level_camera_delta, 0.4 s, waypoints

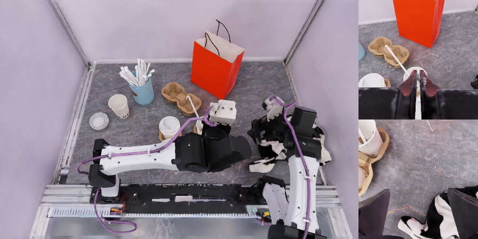R 282 751 389, -41 57 72, 87 -1 50, 85. L 95 596 348, 15 15 98, 99 3 -16, 4. Camera 953, -3 87 49, 100 3 0

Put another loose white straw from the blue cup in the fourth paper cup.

R500500500500500500501 L505508496503496502498
